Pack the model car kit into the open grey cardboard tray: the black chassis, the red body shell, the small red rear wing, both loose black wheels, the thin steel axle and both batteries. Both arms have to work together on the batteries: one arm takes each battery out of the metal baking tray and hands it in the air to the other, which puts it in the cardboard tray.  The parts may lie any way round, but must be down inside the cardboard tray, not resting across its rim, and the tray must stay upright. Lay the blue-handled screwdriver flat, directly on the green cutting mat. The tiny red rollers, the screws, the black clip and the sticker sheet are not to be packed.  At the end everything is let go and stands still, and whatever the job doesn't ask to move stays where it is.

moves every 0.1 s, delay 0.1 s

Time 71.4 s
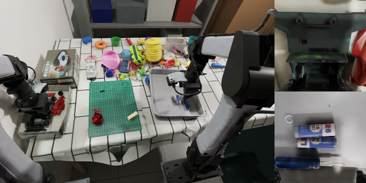C550 R562629357498600500492500600071 L408640329498600500599502513040

L502501499
L502501499
hold
L502501499
L502501499
R498506502501497499500 L501501499500500499514
R496514504502495499500 L501501499500500499512
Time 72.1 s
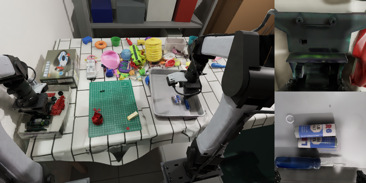C550 R562629357498600500492500600071 L408641328498600499599502514043

R496522506503495499500 L501500500500500499508
R496528512505496500500 L501497501
R498527514505498500500 L501497501
R499525513504499500500 L501497501
R499520512504499500500 L501497501
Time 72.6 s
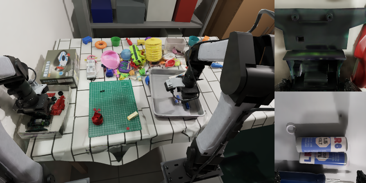C550 R562637356498600498489501599071 L409641328498600499599502514051

R499517510504499500500 L501497501
R499514507502499500500 L501497501
R499512505 L501497501
R499509505 L501497501
R499507505 L499498501
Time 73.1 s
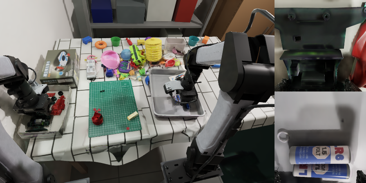C550 R562640356499600499489501599071 L409641328500600499599501514051

R499506506 L498498501
R499505507 L498498501
R499505506 L499498501
R499505506 L499498501
R499505505 L499498501
R499504504 L499498501
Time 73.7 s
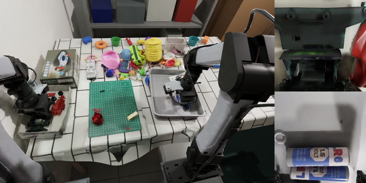C550 R562641357499600500488500599071 L409641328500600499599500514051

R499502502 L499498501
L499498501
L499498501
L499498501
L498498501
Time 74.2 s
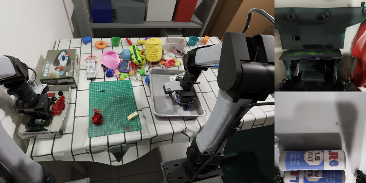C550 R562642357499600501488499599071 L409641328500600499599500514051

R500500499499500500470 L499498501
R500500499499500500470 L499498501
R500500499499500500484 L499498501
R500500499499500500493 L498498501
R500500499499500500493 L498498501
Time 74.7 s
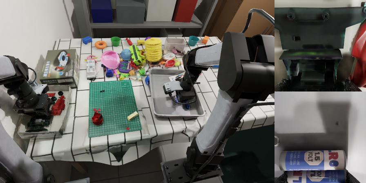C550 R562642357499600501488499599047 L409641328500600499599500514051

R500500499499500500493 L499498501
R499493498 L499498501
R499485495497500500490 L499499501
R496465491496501502490 L500492499499500500500
R493445489495501504504 L501485497
R473435492498503512500 L508465496498500496500
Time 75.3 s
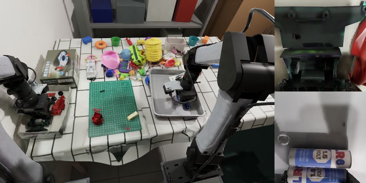C550 R561638356498600495488505599047 L409640328500600498599500514051

R453431493501505521490 L515448496498499492500
R428444489501507531490 L537440502499499484500
R414457486500508537504 L558442504500499475500
R406466485499509541500 L580456506499500467500
R403468486500510544490 L591466507499501462500
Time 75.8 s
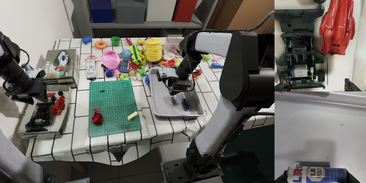C550 R539622354470595496489501599047 L420618332514599503598486512051

R403469484499509545490 L595470509498501460500
R402466486499508547504 L596469513499501459500
R405464489500507546500 L595468519501501459495
R408463490500507545490 L594470522501500458495
R419463496501507540490 L590476522500500460500
